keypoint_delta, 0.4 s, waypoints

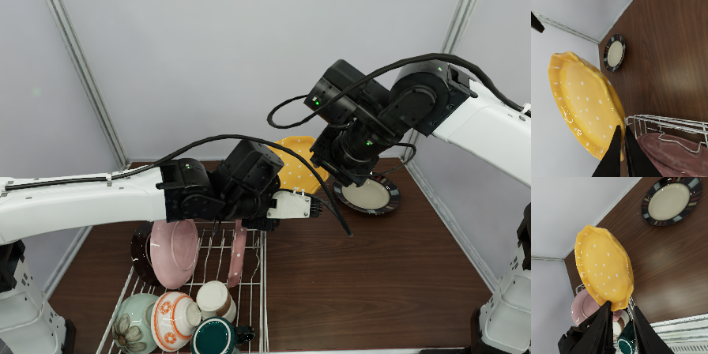R 112 320 416, -19 80 57, 79 47 -40, 31. L 26 402 411, 48 61 63, -10 75 -66, 5. Camera 657, -1 63 77, 100 1 0

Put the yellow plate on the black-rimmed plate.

R500500500498499502506502499 L497501503488492518486497510
